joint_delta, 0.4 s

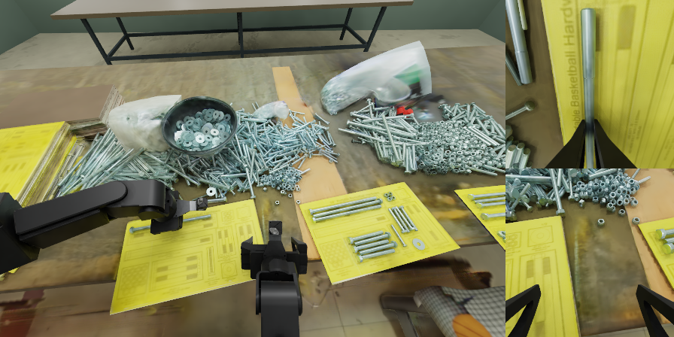R joints -1 6 -2 -107 -5 0 58, 435 -249 54, 76 -3 -64, -2 -100 2, 99. L joints 65 -12 -88 64 57 -23 -72, 501 19 26, 10 1 -99, -98 -19 -10, 8. Camera 287 -205 557, 60 1 -80, 0 -100 -1

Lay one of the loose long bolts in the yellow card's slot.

L501498499501502500500492
